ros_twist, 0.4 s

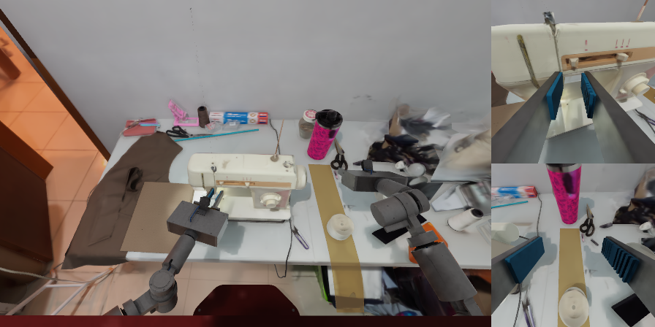R 507 -363 230, 72 1 -69, -2 -100 -3, 74. L 420 96 234, 90 -29 -32, -30 -95 1, 22. Base. Camera 59 1 889, 59 0 -81, 0 -100 0

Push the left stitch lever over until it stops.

right_twist: {linear: {x: 0.000, y: 0.000, z: 0.000}, angular: {x: 0.00, y: 0.00, z: 0.00}}
right_gripper: {position: 0.074}
left_twist: {linear: {x: 0.013, y: -0.014, z: 0.024}, angular: {x: -0.02, y: -0.11, z: 0.00}}
left_gripper: {position: 0.023}
cmd_vel: {linear: {x: 0.000, y: 0.000}, angular: {z: 0.000}}
